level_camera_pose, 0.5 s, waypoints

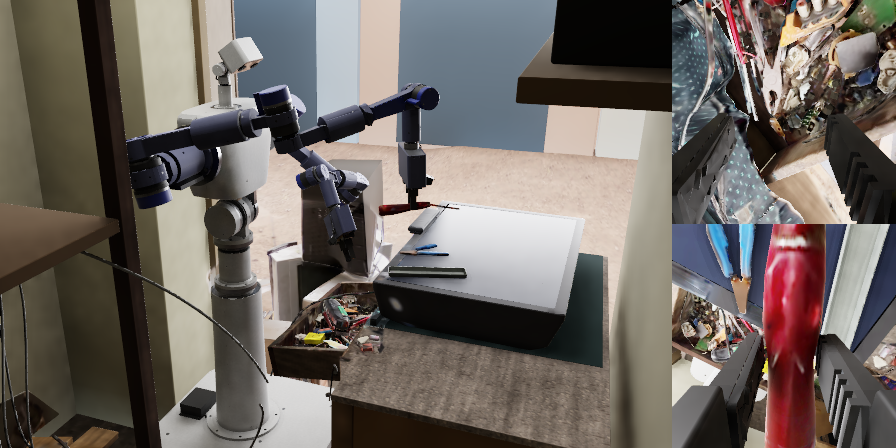R 198 536 1621, 5 100 1, 8 0 -100, 22. L 44 799 1894, 30 83 -47, -27 54 79, 38. Camera 813, 0 34 94, 100 0 0
R550634655505600501508500400022 L511700724530583453473554579038

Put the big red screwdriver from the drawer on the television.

R559654657507600501510500401008
